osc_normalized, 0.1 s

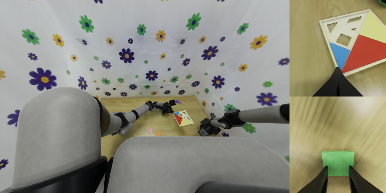R 297 -376 15, 0 -1 -100, 85 52 0, 29. L 460 -183 17, -10 -85 -52, -99 12 0, 0. Base. Camera 64 60 624, 69 0 -72, 0 -100 0

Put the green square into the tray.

[0.011, 0.004, 0.003, 0.000, 0.000, 0.000, 0.35, 0.000, 0.000, 0.000, 0.000, 0.000, 0.000, 1.00, 0.000, 0.000, 0.000]
